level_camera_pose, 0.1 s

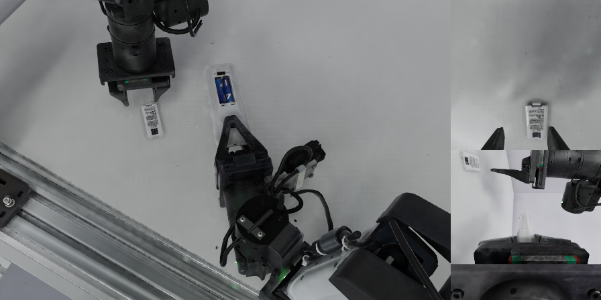R 14 606 357, -17 1 98, 0 -100 1, 22. L -125 658 448, -6 100 -4, 98 7 18, 38. Camera 703, 1 88 47, 100 -1 0
R503652339483501598500400501022 L469665362494600496598507518038

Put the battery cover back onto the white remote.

R503652339481502598500400502000 L471664363499600499598501518038
